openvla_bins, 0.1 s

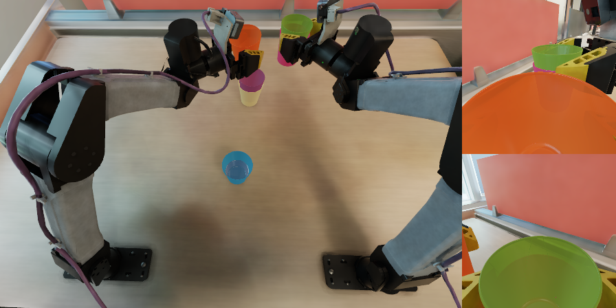R 163 -313 508, -60 -72 35, 80 -56 24, 73. L 52 -277 509, 87 -45 20, 49 78 -38, 70. Camera 553, -2 -41 -91

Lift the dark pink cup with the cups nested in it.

128 129 131 127 128 128 189 129 132 136 128 128 128 189
